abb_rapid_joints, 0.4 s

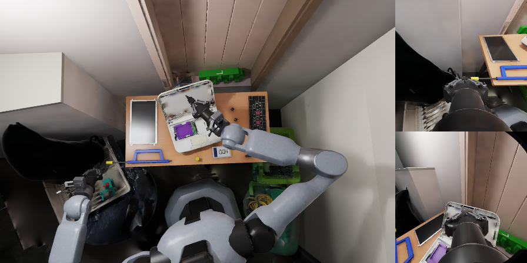R joints -133 -27 90 119 102 -4 23, 599 -127 228, 84 40 -37, 42 -91 -1, 0. L joints 130 -7 -77 -113 -82 32 -6, 460 390 29, 60 -17 -78, -27 -96 0, 0. Camera 284 -81 1363, 13 -4 -99, -31 -95 0
T_ROB_R: MoveAbsJ [-132.7,-27.1,90.2,118.5,101.5,-3.6,23.0], vmax, fine, tool0;
T_ROB_R: g_MoveTo 0.0;
T_ROB_L: MoveAbsJ [129.8,-6.6,-77.0,-113.4,-82.2,32.4,-6.4], vmax, fine, tool0;
T_ROB_L: g_MoveTo 0.0;

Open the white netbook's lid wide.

T_ROB_R: MoveAbsJ [-133.5,-28.6,90.3,116.8,101.5,-2.9,23.0], vmax, fine, tool0;
T_ROB_L: MoveAbsJ [134.8,-6.1,-81.4,-113.4,-82.7,31.7,-6.5], vmax, fine, tool0;
